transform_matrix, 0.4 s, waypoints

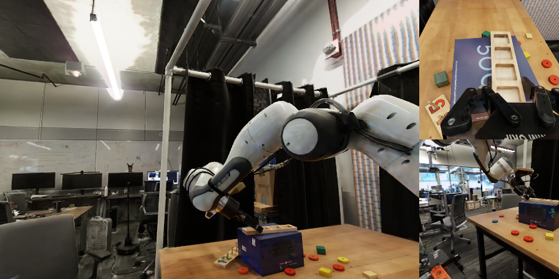R 638 -2 142, -17 -78 -60, -98 19 3, 53. Camera -66 501 370, 90 -40 15, -40 -92 -3
matrix: -0.092 -0.980 -0.175 0.638 -0.591 0.195 -0.783 -0.002 0.801 0.032 -0.597 0.142; gripper: 0.053

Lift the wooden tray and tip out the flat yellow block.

matrix: -0.112 -0.982 -0.152 0.642 -0.589 0.189 -0.786 0.006 0.800 0.002 -0.600 0.137; gripper: 0.012
